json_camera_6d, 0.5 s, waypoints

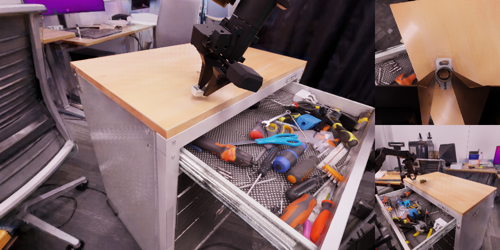R 39 -80 426, -46 72 52, -40 -69 60, 20. Camera 200, 6 -82 -57
{"arm": {"position": [0.039, -0.080, 0.426], "rotation": [-0.793, -0.069, -0.605, -0.400, -0.691, 0.602], "gripper": 0.020}}

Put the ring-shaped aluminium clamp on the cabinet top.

{"arm": {"position": [0.039, -0.075, 0.430], "rotation": [-0.794, -0.066, -0.604, -0.401, -0.691, 0.602], "gripper": 0.044}}
